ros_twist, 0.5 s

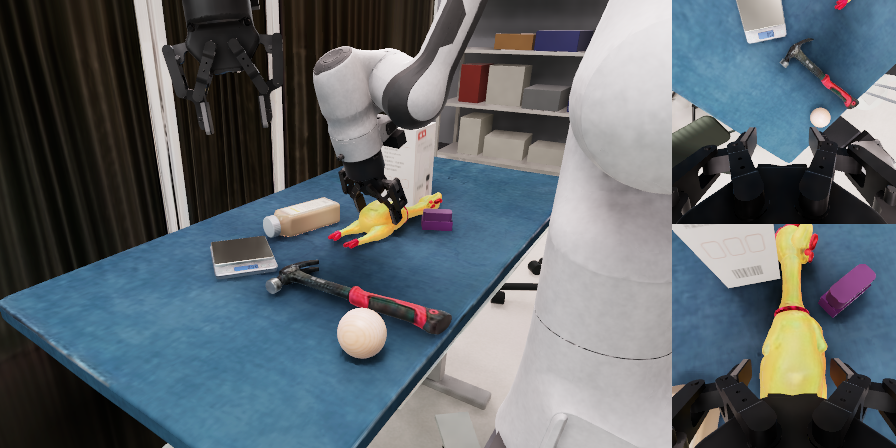R 446 -108 37, -6 -39 -92, -99 15 1, 85. L 421 271 284, -16 3 -99, -73 -68 10, 58. Camera -26 668 390, 55 -74 -38, -80 -60 0

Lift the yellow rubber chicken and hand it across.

right_twist: {linear: {x: 0.000, y: 0.000, z: 0.001}, angular: {x: -0.01, y: 0.00, z: 0.00}}
right_gripper: {position: 0.029}
left_twist: {linear: {x: 0.093, y: 0.030, z: -0.024}, angular: {x: 0.10, y: 0.13, z: 0.71}}
left_gripper: {position: 0.058}
